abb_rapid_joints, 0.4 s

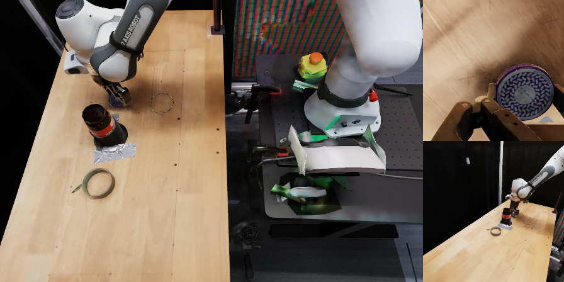R joints -11 44 10 -98 -11 142 -51, 664 -24 10, -1 0 -100, -82 58 0, 67. Camera 322 485 745, 3 -45 -89, -100 -6 -1
MoveAbsJ [-11.1,43.7,10.0,-98.2,-10.9,141.6,-50.8], vmax, fine, tool0;
g_MoveTo 67.0;

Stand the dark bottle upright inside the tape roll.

MoveAbsJ [-11.7,38.5,10.9,-99.9,-9.9,138.4,-50.9], vmax, fine, tool0;
g_MoveTo 87.2;
